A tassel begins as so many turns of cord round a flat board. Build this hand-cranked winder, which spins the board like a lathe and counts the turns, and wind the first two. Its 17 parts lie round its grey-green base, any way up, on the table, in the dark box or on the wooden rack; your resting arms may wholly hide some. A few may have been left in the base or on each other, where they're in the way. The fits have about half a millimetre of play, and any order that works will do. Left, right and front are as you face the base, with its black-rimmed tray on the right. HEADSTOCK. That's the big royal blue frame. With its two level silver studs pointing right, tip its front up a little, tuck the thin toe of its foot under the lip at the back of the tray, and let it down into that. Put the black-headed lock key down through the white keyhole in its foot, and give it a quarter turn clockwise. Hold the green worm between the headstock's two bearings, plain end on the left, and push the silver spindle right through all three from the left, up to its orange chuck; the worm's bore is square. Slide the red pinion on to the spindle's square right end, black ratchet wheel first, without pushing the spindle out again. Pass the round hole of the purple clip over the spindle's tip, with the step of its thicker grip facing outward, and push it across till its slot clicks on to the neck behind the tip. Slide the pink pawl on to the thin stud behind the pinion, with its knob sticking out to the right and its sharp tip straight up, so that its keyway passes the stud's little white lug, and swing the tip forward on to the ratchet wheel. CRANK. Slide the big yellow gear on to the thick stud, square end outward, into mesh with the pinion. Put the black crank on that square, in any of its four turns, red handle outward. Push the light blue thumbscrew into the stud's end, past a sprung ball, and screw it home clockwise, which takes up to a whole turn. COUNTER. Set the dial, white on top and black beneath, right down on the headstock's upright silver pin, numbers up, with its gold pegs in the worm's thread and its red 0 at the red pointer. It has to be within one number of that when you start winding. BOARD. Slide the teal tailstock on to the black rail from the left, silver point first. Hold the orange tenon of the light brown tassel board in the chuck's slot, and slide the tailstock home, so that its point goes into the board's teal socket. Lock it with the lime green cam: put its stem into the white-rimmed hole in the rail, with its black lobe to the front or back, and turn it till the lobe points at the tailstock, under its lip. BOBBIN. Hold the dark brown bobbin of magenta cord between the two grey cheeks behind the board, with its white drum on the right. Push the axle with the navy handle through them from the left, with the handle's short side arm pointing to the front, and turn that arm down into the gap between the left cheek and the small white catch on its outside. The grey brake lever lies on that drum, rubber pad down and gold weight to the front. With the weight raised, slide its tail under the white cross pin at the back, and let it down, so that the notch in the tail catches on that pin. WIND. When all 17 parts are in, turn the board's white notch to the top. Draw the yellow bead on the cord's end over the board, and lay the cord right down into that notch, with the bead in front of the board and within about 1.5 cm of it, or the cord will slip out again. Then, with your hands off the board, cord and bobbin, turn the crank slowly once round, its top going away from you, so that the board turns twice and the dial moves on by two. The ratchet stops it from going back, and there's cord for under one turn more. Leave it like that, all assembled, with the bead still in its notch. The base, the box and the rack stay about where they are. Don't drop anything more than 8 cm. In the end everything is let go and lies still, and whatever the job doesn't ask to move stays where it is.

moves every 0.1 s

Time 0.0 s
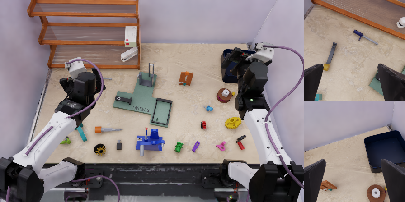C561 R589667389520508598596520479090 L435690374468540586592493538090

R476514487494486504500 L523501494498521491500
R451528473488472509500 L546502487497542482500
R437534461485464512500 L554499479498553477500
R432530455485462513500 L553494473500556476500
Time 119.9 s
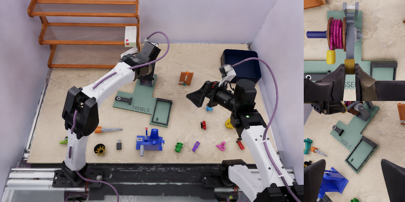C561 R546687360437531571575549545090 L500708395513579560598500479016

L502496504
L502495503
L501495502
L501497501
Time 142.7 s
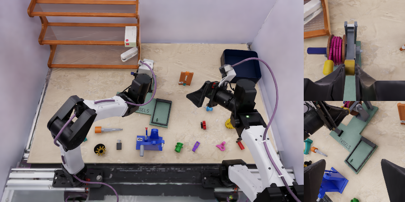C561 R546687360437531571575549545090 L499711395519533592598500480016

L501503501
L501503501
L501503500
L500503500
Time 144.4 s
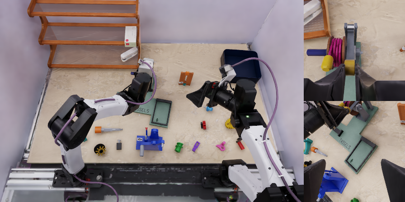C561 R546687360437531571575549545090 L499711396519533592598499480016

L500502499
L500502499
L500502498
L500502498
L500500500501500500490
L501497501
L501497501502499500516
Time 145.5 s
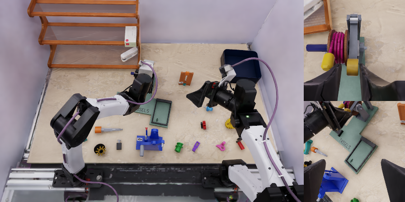C561 R546687360437531571575549545090 L498715396517537591598502481031

L506481502506501496500
L506481502505501496500
L503480496505500496500
L500481489504500497500
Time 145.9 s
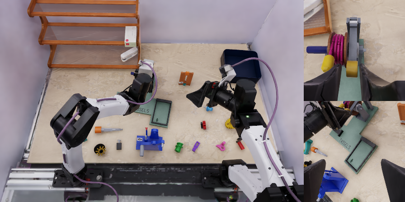C561 R546687360437531571575549545090 L498714396517535592598501482031

L499483489503499498500
L499485486502500498500
L502489485
L501493483
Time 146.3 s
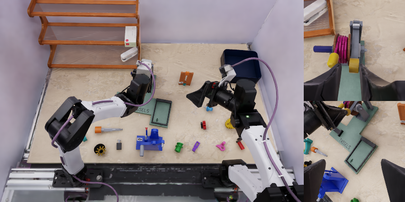C561 R546687360437531571575549545090 L497710394516533593598501483031

L501493484
L501494485
L501496485
L501498484
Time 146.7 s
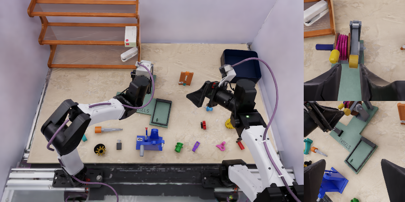C561 R546687360437531571575549545090 L497707391517531594598500482031

L501500485
L501501488
L501502491
L501503492
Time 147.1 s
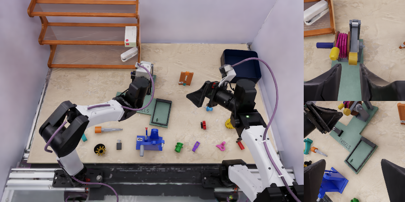C561 R546687360437531571575549545090 L496707390517531594598500482031

L501503492
L502503492
L502502493
L501501496
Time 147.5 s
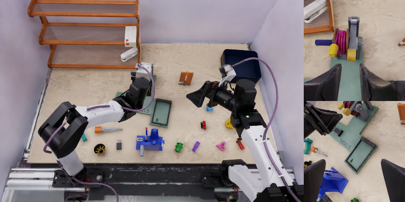C561 R546687360437531571575549545090 L497707388517532593598500482031

L500501498
hold
hold
hold
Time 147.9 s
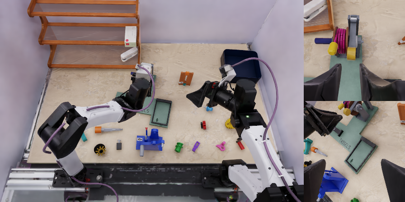C561 R546687360437531571575549545090 L497707387517533593598500482031

hold
hold
R520492499 L504507471492520510511
R540484498 L508514442483539521511
R537484497 L507511421478551526520
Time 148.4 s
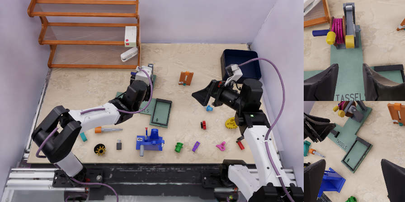C561 R555685361441531574577550540090 L496708380527541587594506468042

R517486494501496499500 L508504415478555527512
R494496490500492499500 L506507413477555527520
R491501491499493499500 L502511412476555528512
R493499494499495499500 L502507414477554527520
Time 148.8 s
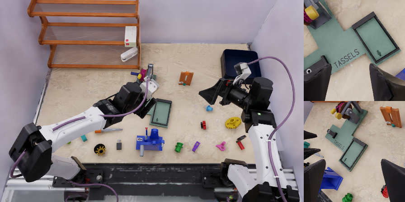C561 R558684360440531574576550541090 L497707357550564558567515427064

R494498496500496499500 L502497416478554524512
R495497497500497500500 L507488422482553520519
R497496499 L512483428484552517512
R499498500 L514496436485545515512
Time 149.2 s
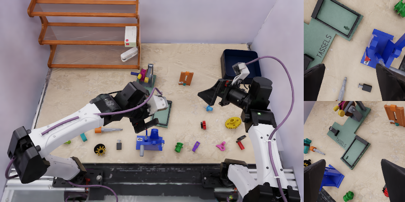C561 R557683359438532572575550543090 L500700338556579524525512404085

L514514443485540515505
L506551459487527513500
L501573474490517509500
L500559487494510504500
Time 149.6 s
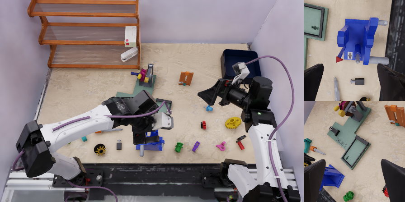C561 R556683359438532572575550543090 L500713326547588503500503400088

L505536495496507500500
L515508501499505495500
L515500502499505494500
L511502499498504496500
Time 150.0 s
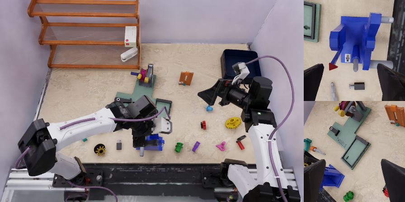C561 R556683359438532571575550543090 L500718326548588502499504400088

L508503498497504498500
L506503498497504498500
L504504498498503500500
L503501500
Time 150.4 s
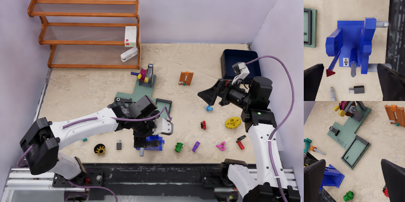C561 R556683359438532571575550543090 L502719325549587498495501400088

L502499500
L501498502
L501497502
L501497502
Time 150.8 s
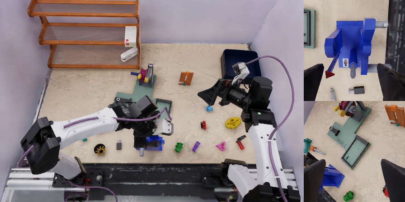C561 R556683359438532571575550543090 L502719325549587498494501400088

L501497501
L500498501
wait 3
L508508502500499498500
L515515504500499497500
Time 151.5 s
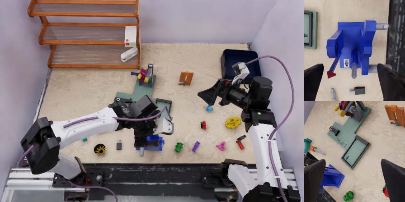C561 R556683359438532571575550543090 L503719325550587499494502400088

L520519505501498496500
L517523501500498497500
L513522497499499499500
L507522495
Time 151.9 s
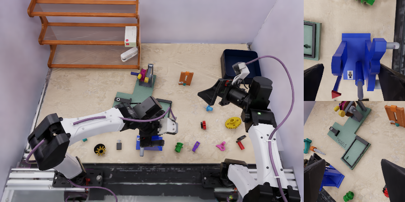C561 R556683359438531572575550544090 L508723327552585499494503400088

L504521495
L502519494
L500518493
L499518493498499503500
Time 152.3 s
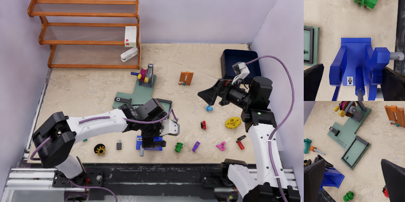C561 R556683359438531572575550544090 L510726327553585499494503400088

L498519492498499504500
L498519493498499504500
L497515494498499503500
L497511495
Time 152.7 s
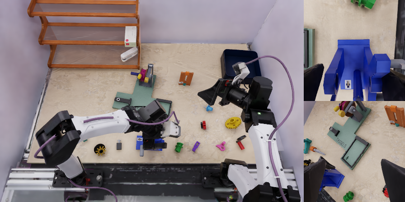C561 R557683359438531572575550543090 L511729326551586498493501400088

L496510496
L495509496
L495509496
L495509495
L495509496
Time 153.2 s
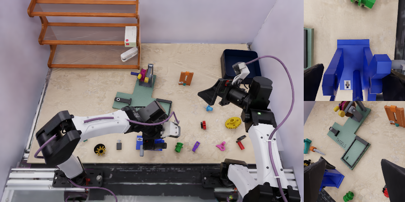C561 R557683359438531572575550543090 L510730326551586497494500400088

L496507496
L498504498
L499503499
L499503499
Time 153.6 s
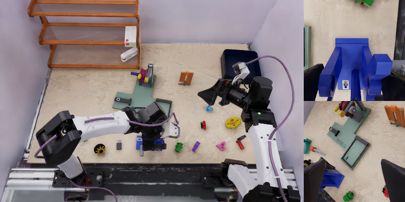C561 R557683359438531572575550543090 L510730325550587498495500400089

L499503499
L499502499
L499502499
L499503499
L499502499
L499502499
L499502499
L499502499
L499502499
L499503499
L499502499
L499502499
L499502499
L499502499
L499502499
L499502499
L499502499
L499502499
L499502499
L499502499
L499502499
L499502499
L499502499
L499502499
L499502499
L499502499
L499502499500500500460
L499503499500500500460
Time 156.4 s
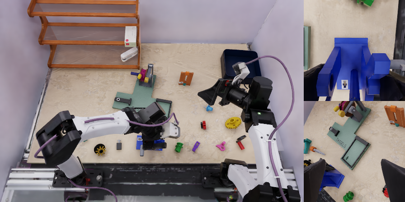C561 R557683359438531572575550543090 L510730325550586498495500400072

L499502499501500500460
L499502500500500501460
L498502500500500501460
L498502500500500501460
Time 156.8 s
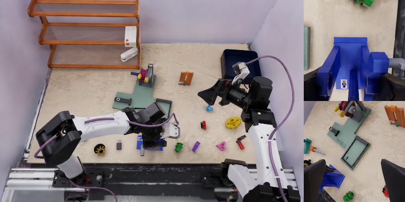C561 R557683359438531572575550543090 L510730325550586498495500400065

L499502500
L498502500
L498502500
L498502500
L498502500
L498502500
L499502500
L499502500
L498502500
L498502500
L498502500
L498502500
L498502500
L494493498499500503490
L490484495498500505490
L495468504499493503490
L500452513499485502490
L506452533500468500490
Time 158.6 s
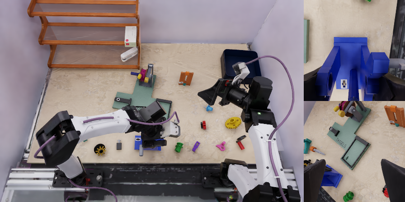C561 R557683359438531572575550543090 L509727325546589499502498400065

L511457549501453498490
L508469557500445499490
L503481560498442501490
L501485561498442502490
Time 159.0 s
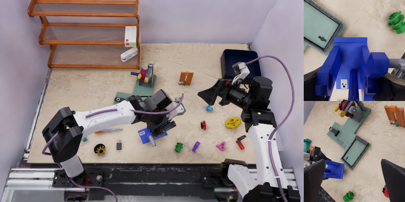C561 R557683359438531572575550543090 L513721339541589519545498411065

L501482560499443502490
L501479558500443502490
L500478557500443502490
L503478558501448501490
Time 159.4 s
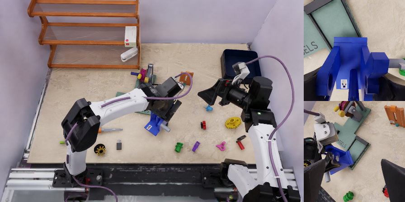C561 R557683359438531572575550543090 L517720354525591534582498443065

L506478560502452500490
L501492547502465500490
L495505532502475501490
L486506515501485502490
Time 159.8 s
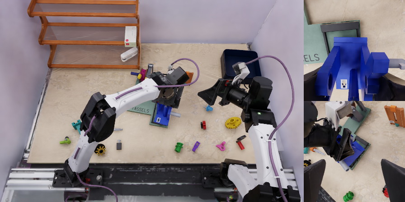C561 R557683359438531572575550543090 L521722366513591540596498472065

L488498510501491501490
L490492509502494501490
L491490510503495500490
L491489510503496501490
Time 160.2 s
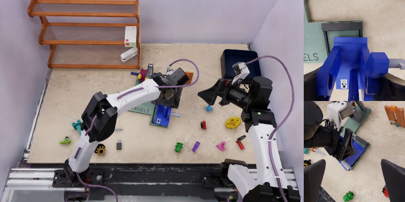C561 R557683359438531572575550543090 L521723366512591540597498476065

L491489510503496501490
L492490509502497501490
L494490507
L498490505
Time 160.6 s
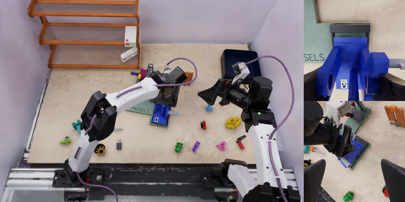C561 R557683359438531572575550543090 L518723368508591541598501479065

L502490502
L504492501
L503495500
L502496499
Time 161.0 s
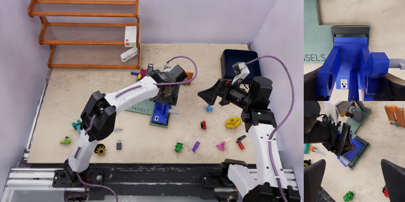C561 R557683359438531572575550543090 L518721369509591542598500479065

L502497499
L502498499
L502498499
L501498499
L501498500
L501498500
L501498500
L501498500
L501498500
hold
L501498500
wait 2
L501501501501499499490
L502504502502499498490
L502505503502498498490
L501508502
L498511500501498500490
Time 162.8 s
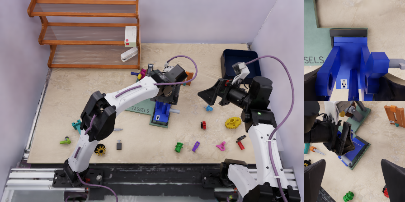C561 R557683359438531572575550543090 L519721370510590543598499479065

L496514498
L496512498
L496509499
L497505500
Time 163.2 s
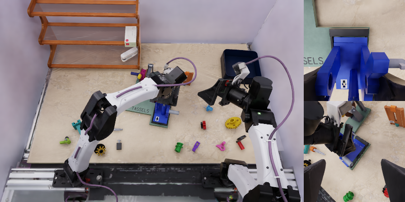C561 R557683359438531572575550543090 L519724370510590542598499479065

L497504500
L497504500
L496504499
L496503500
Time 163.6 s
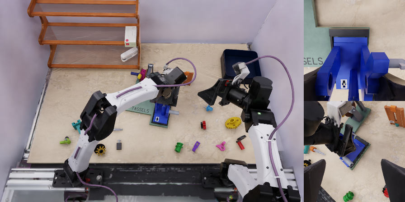C561 R557683359438531572575550543090 L518724369510590543598499480065

L497502500
hold
hold
hold
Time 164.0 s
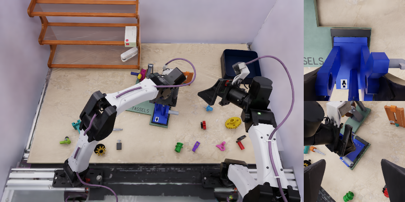C561 R557683359438531572575550543090 L518724370509590543598499481065

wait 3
L501503500
L502505500
L501508499
L500511498499500502490
L500511498
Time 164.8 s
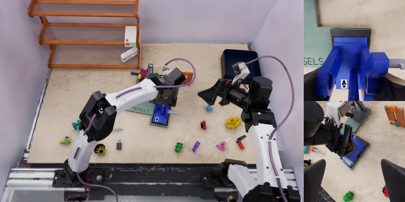C561 R557683359438531572575550543090 L518725370509589544598499481065

L500510498
L500510498
L500510498
L500510499
L501510499
L500510499
L500509499
L500509499
L500509499
L500509499
L500509499
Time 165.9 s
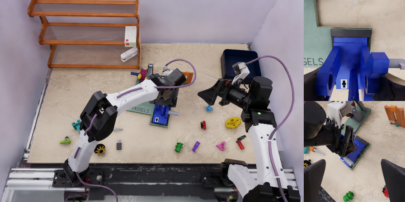C561 R557683359438531572575550543090 L518726369508590544598500481065

L500505499
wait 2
L499500500
L499500502
L500500503
L500500505498501500490
L501500507
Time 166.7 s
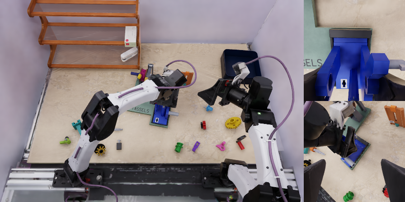C561 R557683359438531572575550543090 L518727370507590543598501481065

L502500508
L503500507
L503500506
L503501506
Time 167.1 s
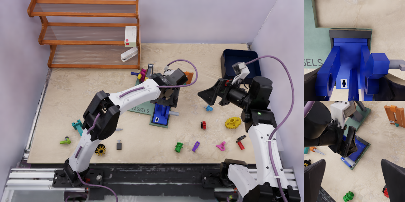C561 R557683359438531572575550543090 L519727370506590543598502481065

L503501506
L503501506
L503501506
L503501505
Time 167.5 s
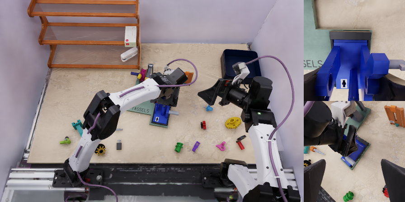C561 R557683359438531572575550543090 L519727371507590542598502481065

L502501503
L502501501
L502501501
L502501500
